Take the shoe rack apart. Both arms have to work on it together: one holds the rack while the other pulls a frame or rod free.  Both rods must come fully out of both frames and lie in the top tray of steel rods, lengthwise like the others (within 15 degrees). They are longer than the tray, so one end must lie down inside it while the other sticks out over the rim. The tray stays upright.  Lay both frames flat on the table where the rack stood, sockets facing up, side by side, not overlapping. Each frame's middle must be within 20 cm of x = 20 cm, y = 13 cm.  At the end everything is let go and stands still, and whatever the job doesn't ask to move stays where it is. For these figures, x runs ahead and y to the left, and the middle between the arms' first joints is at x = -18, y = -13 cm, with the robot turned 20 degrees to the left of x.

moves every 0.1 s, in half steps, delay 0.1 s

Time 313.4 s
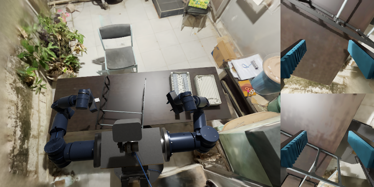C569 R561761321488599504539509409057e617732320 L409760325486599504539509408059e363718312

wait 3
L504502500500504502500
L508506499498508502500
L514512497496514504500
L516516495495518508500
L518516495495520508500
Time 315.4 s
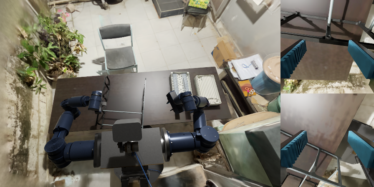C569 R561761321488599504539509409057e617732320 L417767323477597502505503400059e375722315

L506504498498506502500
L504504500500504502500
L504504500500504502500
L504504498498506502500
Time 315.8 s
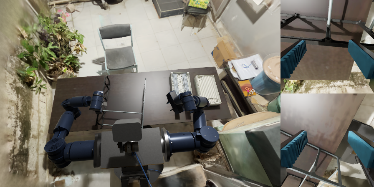C569 R561761321488599504540509409057e617732320 L418768323475597502502502400059e376722315

L504504498
L504504500500504502500
L504502500
L504502498498504500500
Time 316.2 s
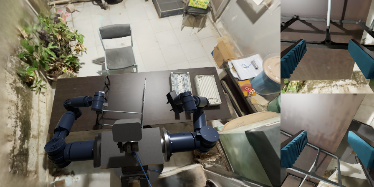C569 R561761321488599504540509409057e617732320 L419769323474597502498501400059e378723315

hold
L502502500500502502500
L504504500
L504504498500504502500
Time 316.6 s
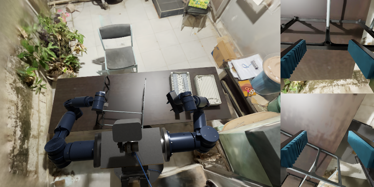C569 R561761321488599504540509409057e617732320 L420770323474597502496501400059e379724315

L502504498498506502500
L504504500
hold
hold
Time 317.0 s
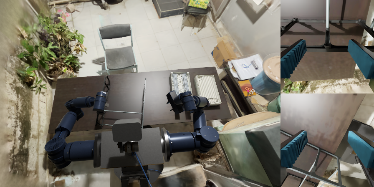C569 R561761321488599504540509409057e617732320 L421770323473596502494500400059e381725315

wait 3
R490500499500502500500e492500503
R462504501494508502500e469500510
R425508504488514501500e438500517
R393512504486520499500e408496523
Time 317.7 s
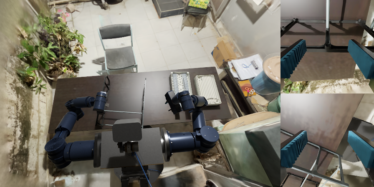C569 R553761321488599500534504406057e609731322 L421770323473596502494500400059e381725315

R370516498486526497500e386492521
R358522493488528493500e373488512
R357524487493528489500e367482504
R365524482499528488500e370478492
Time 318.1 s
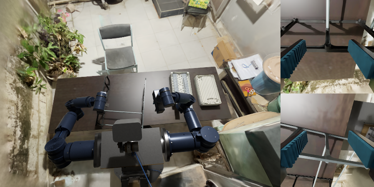C569 R524766320493600494513495401057e586729324 L421770323473596502494500400059e381725315

R379524479505526488500e381478483
R399520480507524490500e399480478
R425514484506518494500e425484478
R455508489504510496500e457490485
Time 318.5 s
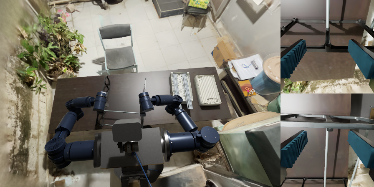C569 R505770317499600498496498400057e566725322 L421770323473596502494500400059e381725315

R482504495e482494495
R496500500
hold
hold
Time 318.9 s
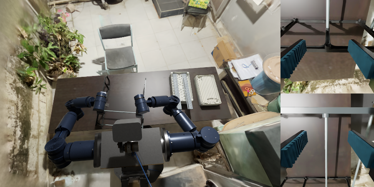C569 R501771316500600499493499400057e561725320 L421770323473596502494500400059e381726314

hold
R500506500 L500506500500502502495
R500510500 L500510498500502502495
R502518502500500498494e491526483 L500518498500500504494
R502524502500500496494e488532479 L498524498500500506495
R502526498500500494493 L498526498500500506493
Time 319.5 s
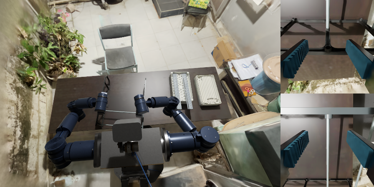C569 R501774316501600500493500400053e561726319 L421773323471596502493500400052e383729313

R502524498500500494495 L498524498502500504494
R504524500499500492495 L494524500502500504494
R506524500499500490500 L492524499500500504495
R506524498499500486495e477508482 L492524499500500504493
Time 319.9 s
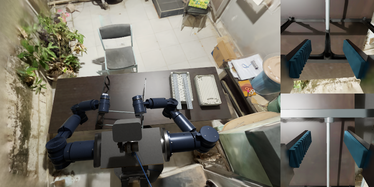C569 R502779317507600500492500400045e558729316 L419779323467594502493500400043e386737309

R506524498499500484495e473506480 L492524499500500504494
R502514498499500492500 L494514500
R502512498499500492500 L494512500502500504495
R504518498499500488500 L494518500502500504495
